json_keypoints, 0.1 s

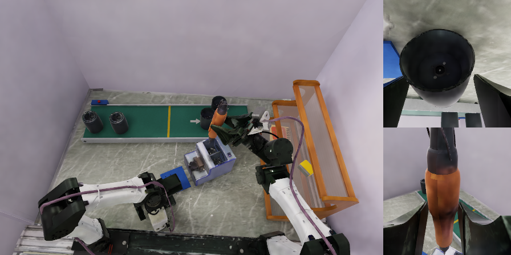R 329 -95 370, 51 81 30, 85 -53 -2, 38. L 180 142 43, 14 9 -99, -51 86 1, 89. Camera -101 -22 985, 54 2 -84, 6 -100 2
{"right": {"points": [267.8, -191.6, 333.8, 304.0, -79.4, 370.3, 353.3, -109.9, 369.2]}, "left": {"points": [164.0, 131.2, 160.9, 152.8, 189.1, 43.1, 207.8, 95.4, 41.9]}}

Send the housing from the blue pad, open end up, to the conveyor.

{"right": {"points": [267.8, -191.6, 333.9, 311.5, -84.0, 370.2, 345.9, -105.3, 369.4]}, "left": {"points": [163.7, 132.8, 157.5, 153.3, 189.8, 39.2, 209.8, 96.6, 39.5]}}
